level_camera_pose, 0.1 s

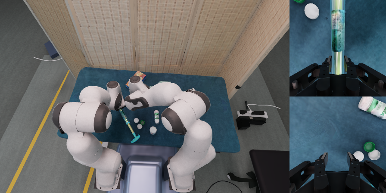R -62 1101 590, 0 100 0, 37 0 -93, 44. L -199 1125 569, 0 100 0, -87 0 -50, 27. Camera 1208, 0 86 52, 100 0 0
R485775397500600500537500407044 L450781392500600500413500450027

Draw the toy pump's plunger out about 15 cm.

R482775397500600500536500407044 L448777390500600500424500435000
